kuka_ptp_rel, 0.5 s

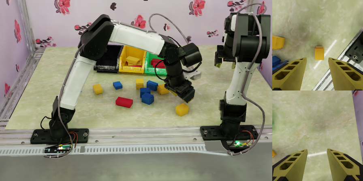R joints -10 75 56 -49 0 0, 291 -355 121, 37 -6 -93, -17 -98 0, 47. L joints -78 117 94 -48 -8 -20, 130 -145 77, 19 -28 -94, -82 -58 0, 52. Camera -835 50 748, 83 -2 -55, -2 -100 0

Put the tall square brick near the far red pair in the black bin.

R: GRIP(48.2)
L: PTP_REL {A1 -0.30, A2 3.80, A3 -4.87, A4 8.80, A5 -0.20, A6 -0.06}
L: GRIP(52.5)
